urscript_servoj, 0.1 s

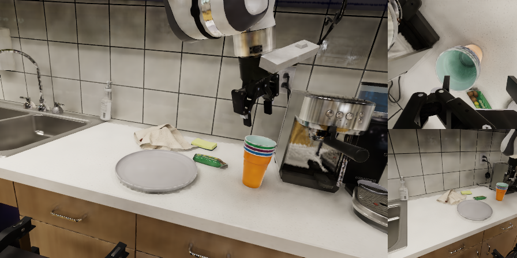R joints 4 9 -37 -131 2 158 -80, 514 -340 227, 26 -25 -93, -66 66 -36, 74. Camera -22 -263 336, 94 16 -29, 20 -97 10
servoj([0.0718, 0.1568, -0.6407, -2.2810, 0.0325, 2.7663, -1.3935])
rq_move(36)

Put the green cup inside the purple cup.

servoj([0.0933, 0.1137, -0.6650, -2.3055, -0.0305, 2.7343, -1.3230])
rq_move(0)
